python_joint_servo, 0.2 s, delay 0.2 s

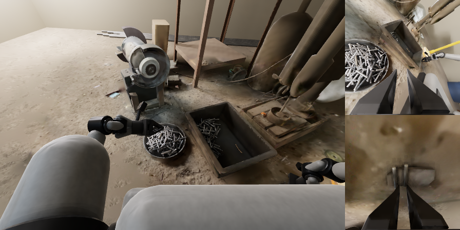R joints -24 61 -65 -55 104 31 2, 262 -487 28, 0 1 -100, -53 -85 -1, 15. L joints 12 33 8 -125 45 67 -39, 466 117 247, 32 -83 -45, -48 -56 68, 23. Torso joints 12. Base. Camera 65 59 748, 69 0 -72, 0 -100 0
right.servo_j([-0.423, 1.066, -1.138, -0.959, 1.808, 0.550, 0.037])
right.gripper.move(0.015)
left.servo_j([0.211, 0.575, 0.145, -2.177, 0.780, 1.172, -0.689])
left.gripper.move(0.023)
torso.move(0.012)
base.move(0.000, 0.000, 0.000)

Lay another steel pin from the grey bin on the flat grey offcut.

right.servo_j([-0.517, 1.160, -1.187, -1.083, 1.926, 0.659, 0.131])
right.gripper.move(0.016)
left.gripper.move(0.024)
